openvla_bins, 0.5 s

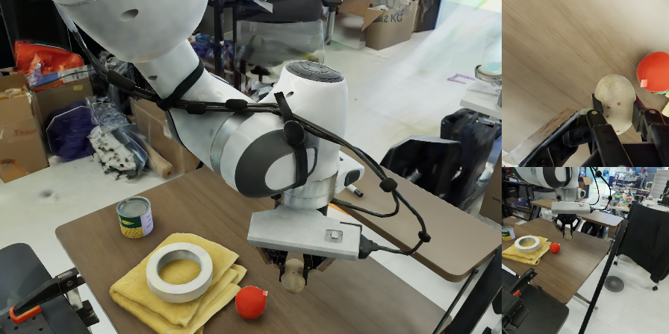R 67 169 732, -2 82 58, -99 -11 12, 31. Camera 638, 0 -83 -56

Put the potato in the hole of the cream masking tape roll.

83 118 141 127 115 118 0
